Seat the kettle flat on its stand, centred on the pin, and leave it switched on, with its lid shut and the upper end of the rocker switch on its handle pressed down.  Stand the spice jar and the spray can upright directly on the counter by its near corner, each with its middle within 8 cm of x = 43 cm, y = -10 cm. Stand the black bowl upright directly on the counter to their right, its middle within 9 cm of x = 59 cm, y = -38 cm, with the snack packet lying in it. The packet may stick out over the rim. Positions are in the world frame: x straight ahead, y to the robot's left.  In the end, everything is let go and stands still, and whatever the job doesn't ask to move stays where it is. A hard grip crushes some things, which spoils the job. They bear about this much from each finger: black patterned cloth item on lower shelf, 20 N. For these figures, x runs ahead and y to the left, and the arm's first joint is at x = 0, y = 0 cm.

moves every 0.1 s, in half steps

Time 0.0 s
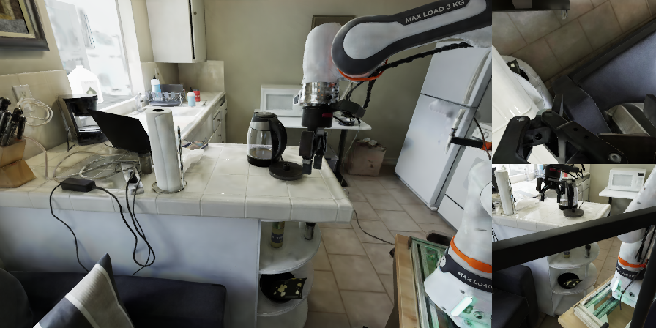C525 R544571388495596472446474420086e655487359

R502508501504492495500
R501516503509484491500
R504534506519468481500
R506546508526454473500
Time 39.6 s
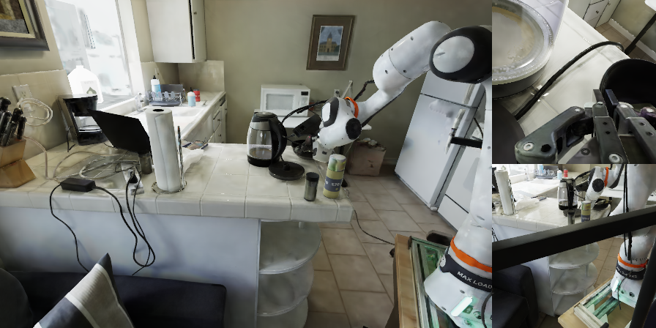C525 R561602512467554578577468555008e627498396

R496506494
R497506495
R499506496
R501504498
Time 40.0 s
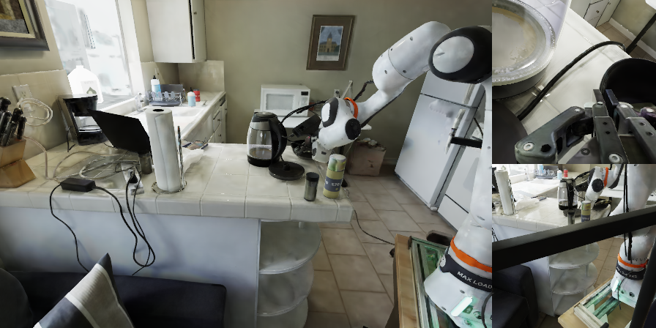C525 R560603512467554578578469555008e627498396

R501504498
R501504498500500500528
R501504498500500500528
R503504499500500500527
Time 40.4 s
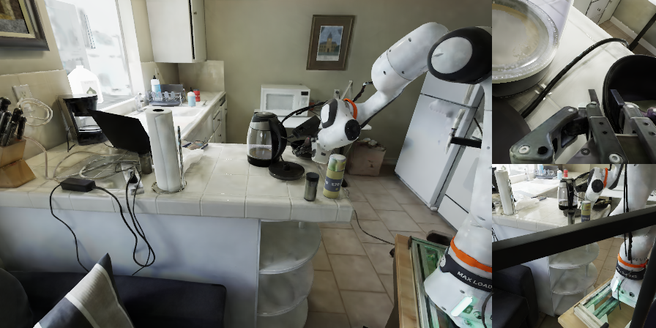C525 R560605511467555577578470555023e626498397

R503492503503500499517
R515468492504500499508
R522450478e539474466
R532422454504502501500e557458437
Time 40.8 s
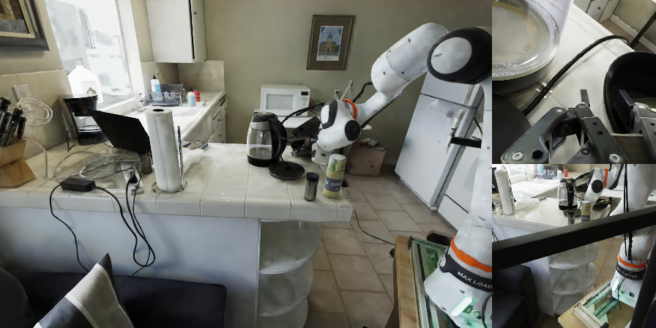C525 R560604510467555577578471555036e627498396

R544398430504504501500
R558362422506518506500
R561332417506530513500
R557324405507540517505
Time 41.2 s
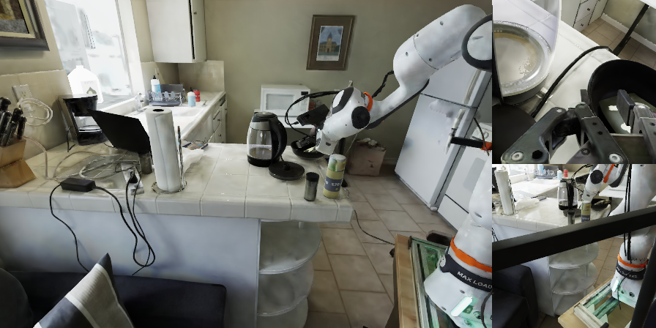C525 R564588502472554579586477546037e636491384

R549368422509532511505
R547376410509538511500
R523404386508546513500
R494414359507554517500
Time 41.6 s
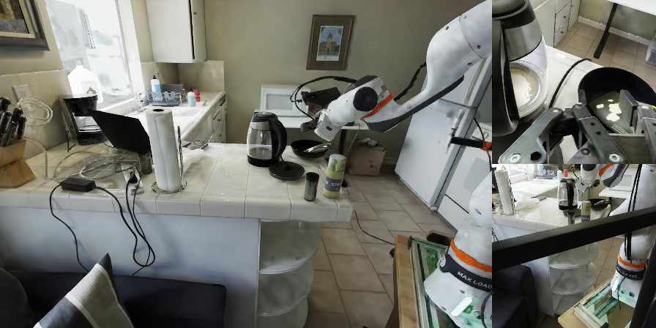C525 R565570491483550585596488526042e646487366

R470434332507556517500
R460450324507556517500
R446470341506558521500
R432482361506564525500
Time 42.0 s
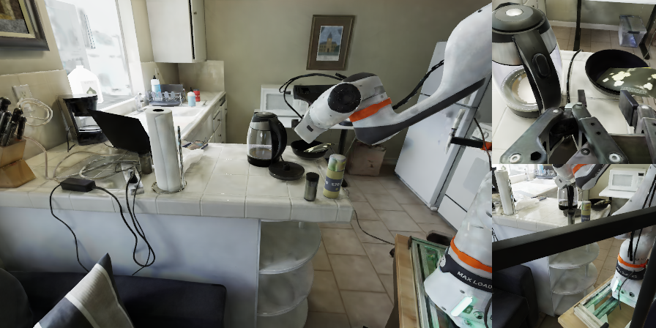C525 R555563465503548588600500497042e648487355

R405506420504568531500
R373526470503572535500
R355548523501570534500
R351568556498566531500
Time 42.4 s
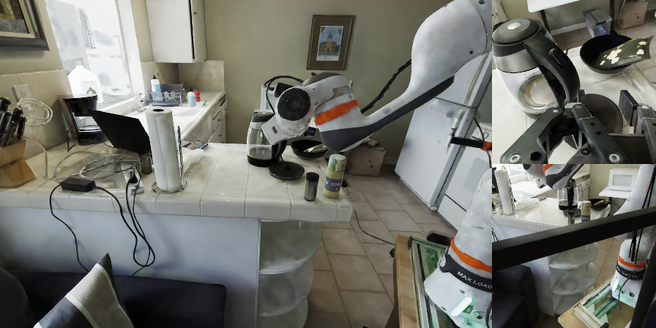C525 R543563455521546586594516469042e636488362

R374568561496554524500
R401556551496544520500
R437530532496528511500
R463504515498516506500
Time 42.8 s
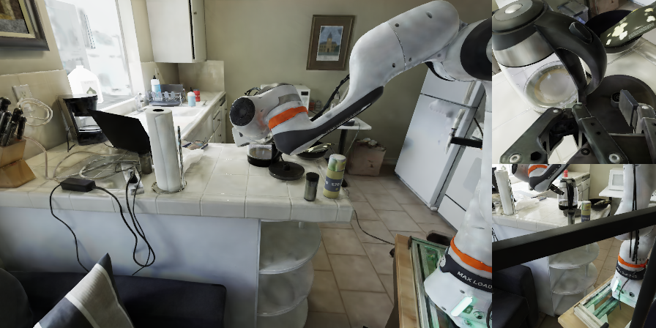C525 R527574463535550579582524448042e613498381

R482488504499510504500
R494480500499506502500
R499482497
R501486498
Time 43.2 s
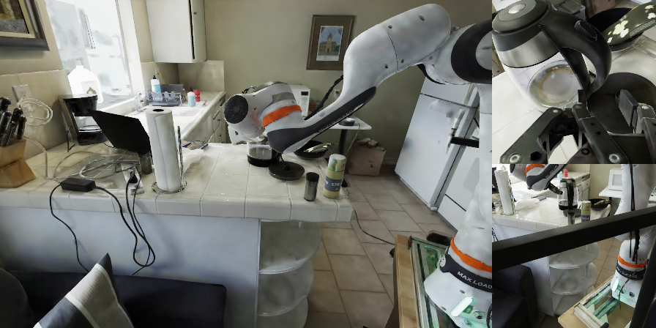C525 R526573464536551578580526446042e611499382

R503490499
R503494499
hold
hold
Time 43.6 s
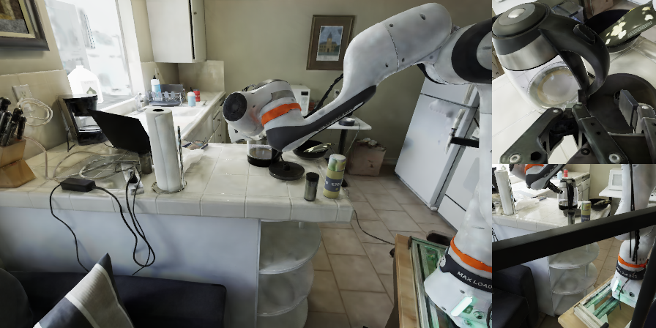C525 R526572463537551578580526445042e611499382

hold
hold
R508510515500510500500
R516518528500520500500
R521530545500532500500
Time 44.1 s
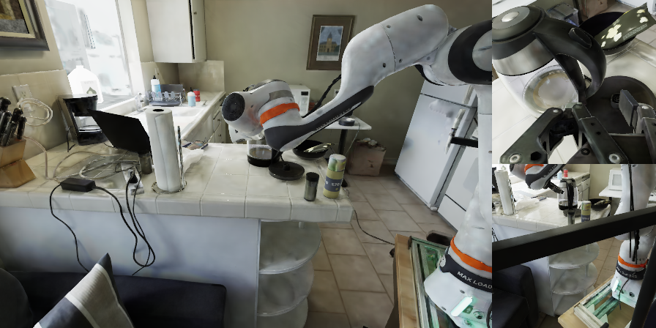C525 R528573465542550576577525441042e610500384

R523540558499540502500
R525548565501544503500
R524550567501544503500
R523548558503534503500
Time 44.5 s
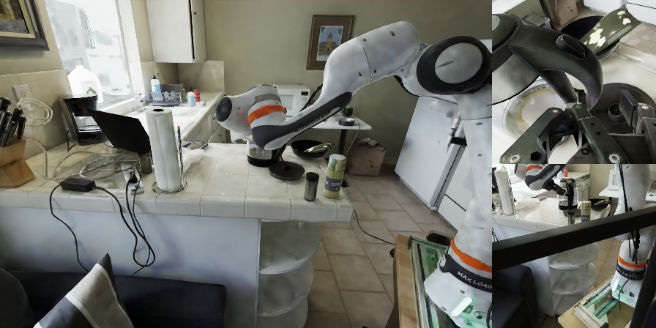C525 R534579474556551565564523427042e603507391

R521542549503522503500
R524536542503512503500
R528528537505506504500
R527524534504504506500
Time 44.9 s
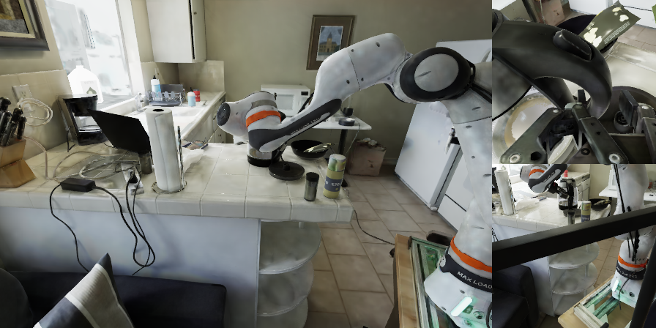C525 R538584479561551561559522422042e601511395

R523522533504500506500
R516518522504498506500
R510514514505498504500
R504508506505498504500
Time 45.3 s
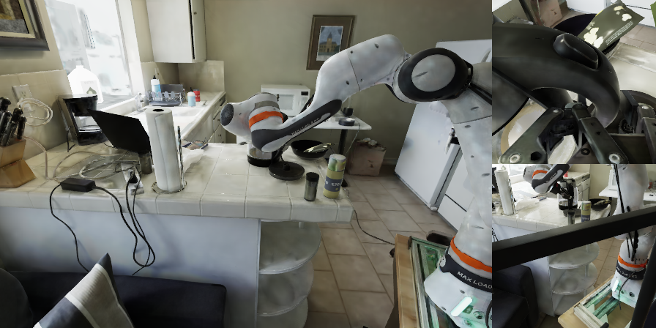C525 R541586483562551560558522421042e602512397

R501506503507498504500
R501506503507498504500
R501506503507496504500
R501502503506496502460
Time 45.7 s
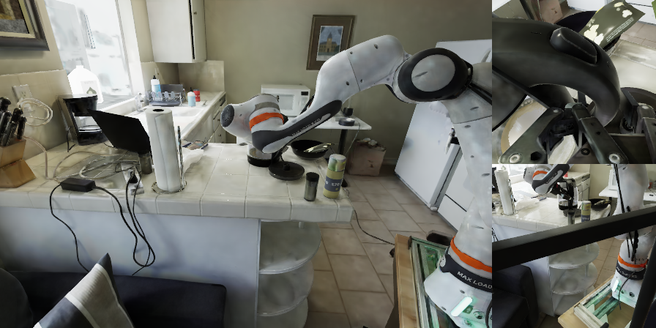C525 R540587483561552560557524421042e602512397

R503496503504496501460
R503490503504498499461
R502486501504498499472
R502486501504498499475
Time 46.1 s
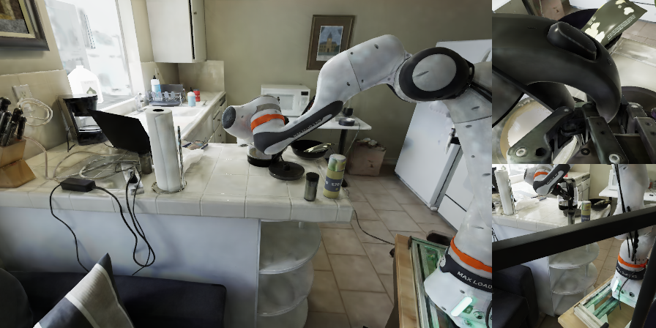C525 R540588483560552561558524422025e602511396

R502486501503500499475
R502486501503500499475
R499488502
R499488502
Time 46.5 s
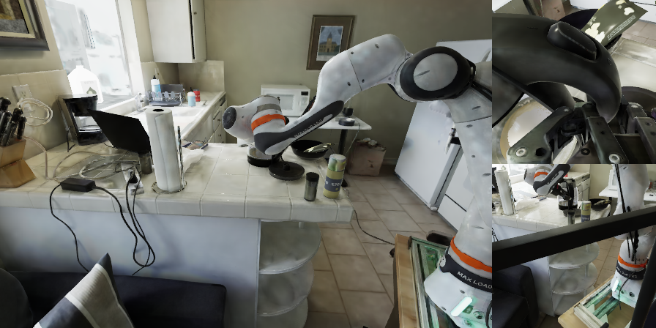C525 R541588483560552561558524423025e602511396

R499488502
R499488502
R499488502
R499488502
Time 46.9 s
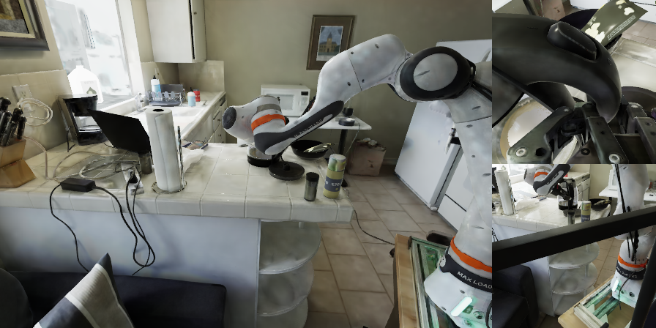C525 R541588483560552561558524423025e602511396

R501488503
R501488503
R501488503
R501488503
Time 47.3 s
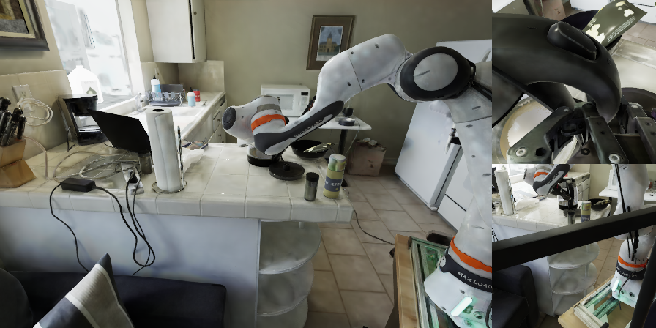C525 R541588483560551562558525423025e602511396

R499490502
R499494502
R497498501
hold
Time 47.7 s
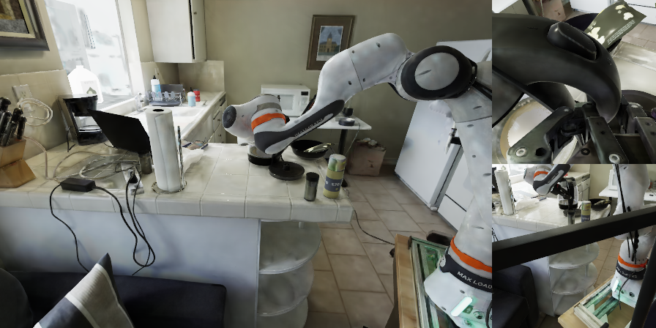C525 R541587483560551562558525423025e603510395

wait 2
R494480504
R493460508
R490430511
R489406515
R501404496
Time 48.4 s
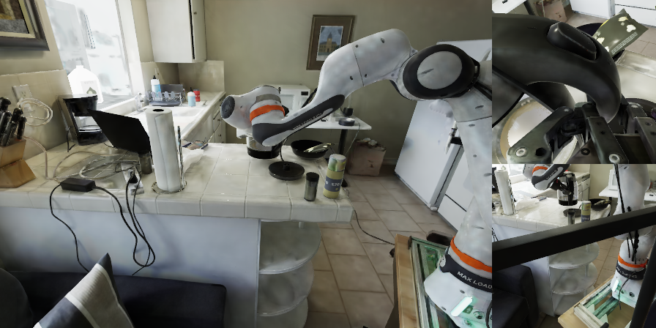C525 R540577485560550562558526423025e603509394

R513412475
R537450439498502499490
R556484409
R575514384494504500490
